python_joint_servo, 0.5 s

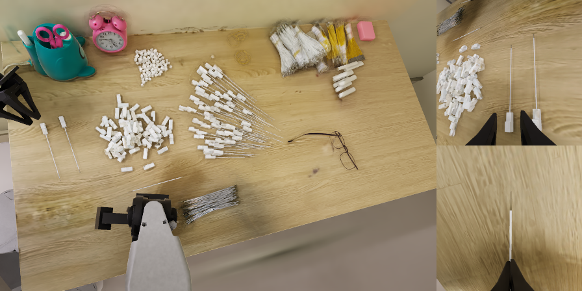R joints -38 -50 70 107 36 -8 78, 437 -169 36, 0 0 -100, 69 73 0, 0. L joints -19 34 -5 -111 -21 -28 61, 385 165 73, 18 -80 -57, -77 25 -59, 21. Camera 407 -173 776, 35 5 -94, 72 -65 24
right.servo_j([-0.657, -0.879, 1.229, 1.876, 0.632, -0.143, 1.365])
right.gripper.move(0.000)
left.servo_j([-0.323, 0.596, -0.082, -1.941, -0.373, -0.495, 1.073])
left.gripper.move(0.021)

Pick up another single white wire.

right.servo_j([-0.727, -0.745, 1.219, 1.739, 0.623, -0.128, 1.408])
left.gripper.move(0.022)
